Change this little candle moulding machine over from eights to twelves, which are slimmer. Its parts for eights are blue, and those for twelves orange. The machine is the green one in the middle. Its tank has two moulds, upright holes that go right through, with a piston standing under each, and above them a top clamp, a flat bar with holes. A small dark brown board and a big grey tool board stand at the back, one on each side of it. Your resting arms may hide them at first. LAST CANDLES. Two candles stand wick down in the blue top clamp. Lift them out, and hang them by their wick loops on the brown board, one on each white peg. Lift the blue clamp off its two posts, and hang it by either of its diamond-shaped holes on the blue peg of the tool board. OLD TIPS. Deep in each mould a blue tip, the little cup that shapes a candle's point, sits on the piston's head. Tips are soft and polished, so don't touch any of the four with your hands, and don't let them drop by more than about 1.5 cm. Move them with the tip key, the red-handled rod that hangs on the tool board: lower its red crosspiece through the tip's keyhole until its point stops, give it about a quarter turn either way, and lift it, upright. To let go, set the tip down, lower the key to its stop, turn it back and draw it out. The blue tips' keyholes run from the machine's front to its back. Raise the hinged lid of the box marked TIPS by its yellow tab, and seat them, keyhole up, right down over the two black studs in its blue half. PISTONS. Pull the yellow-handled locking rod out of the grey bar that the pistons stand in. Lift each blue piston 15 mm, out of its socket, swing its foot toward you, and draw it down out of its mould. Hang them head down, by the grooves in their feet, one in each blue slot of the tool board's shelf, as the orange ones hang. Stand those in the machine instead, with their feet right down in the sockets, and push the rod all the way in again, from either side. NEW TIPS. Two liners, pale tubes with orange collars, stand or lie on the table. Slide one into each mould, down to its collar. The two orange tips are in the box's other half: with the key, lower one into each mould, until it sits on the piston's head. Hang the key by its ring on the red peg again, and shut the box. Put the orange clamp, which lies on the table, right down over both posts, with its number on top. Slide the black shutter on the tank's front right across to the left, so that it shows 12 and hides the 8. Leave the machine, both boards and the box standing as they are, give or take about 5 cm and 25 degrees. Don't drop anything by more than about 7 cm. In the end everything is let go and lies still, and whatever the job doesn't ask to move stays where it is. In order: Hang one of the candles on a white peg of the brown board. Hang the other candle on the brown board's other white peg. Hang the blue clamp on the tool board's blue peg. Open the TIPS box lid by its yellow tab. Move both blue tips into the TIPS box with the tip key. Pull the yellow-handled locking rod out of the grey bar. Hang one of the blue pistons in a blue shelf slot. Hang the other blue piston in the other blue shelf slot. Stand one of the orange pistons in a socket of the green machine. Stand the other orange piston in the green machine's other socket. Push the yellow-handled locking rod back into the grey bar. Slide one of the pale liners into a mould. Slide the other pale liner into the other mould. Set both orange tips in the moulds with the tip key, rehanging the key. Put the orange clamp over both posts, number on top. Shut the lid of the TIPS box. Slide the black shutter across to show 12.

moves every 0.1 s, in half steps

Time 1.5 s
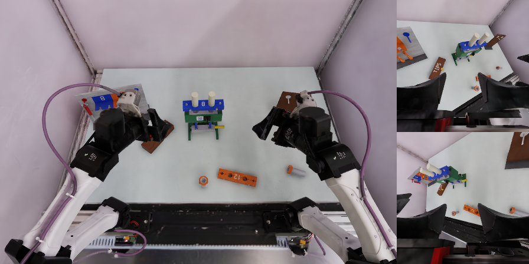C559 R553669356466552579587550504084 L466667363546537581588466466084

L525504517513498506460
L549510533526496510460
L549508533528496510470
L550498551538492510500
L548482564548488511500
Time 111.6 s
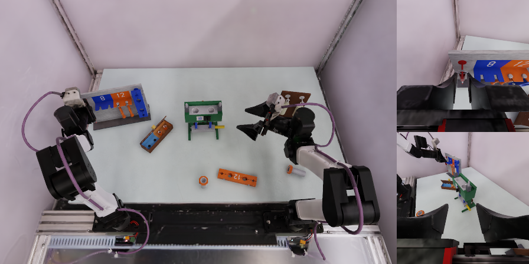C559 R537681376411500545545499589075 L385701404479524595598499522025

hold
hold
L500500500498500500476
L500500500500500500476
L500500500500500500485
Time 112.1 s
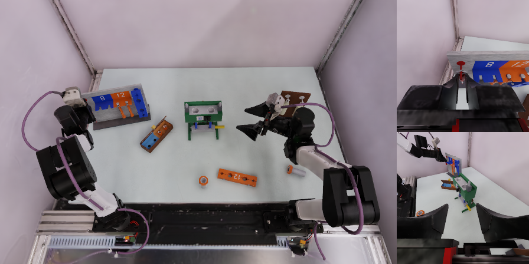C559 R537682376410500545545499590075 L385701404480524595598499521014

L495504497498498500488
L495504497498498500488
L495504497498498500488
R498496502 L495504497
R498496502 L495504497
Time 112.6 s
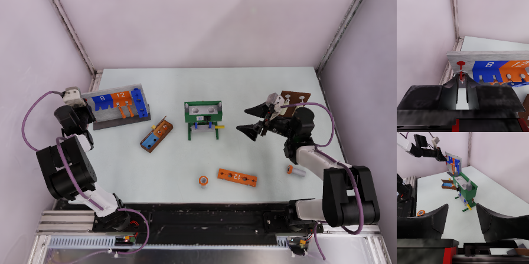C559 R537682376410501544544500590075 L385701404480524595598499521014

R500496502 L497504496
L497504496
L499498496
L499494494
L502492488
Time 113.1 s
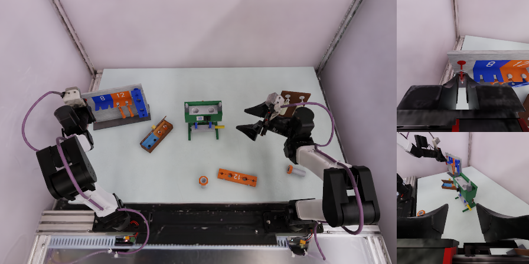C559 R537682376410501544544500590075 L385701404479525595598499521014

L505490481
L508490473
L509490466
L512490458
L515496453
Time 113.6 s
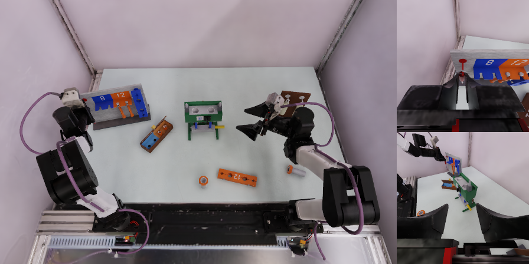C559 R537682376410501544544500590075 L385700402478525595597500522014

L517498455
L518498461
L519500465
L517502467
L517504467
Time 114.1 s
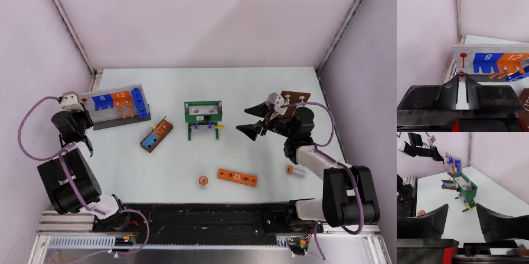C559 R537682376410501544544500590075 L386698396477524594597500523014

L518502469
L518502471
L517504477
L515506482
L514510486
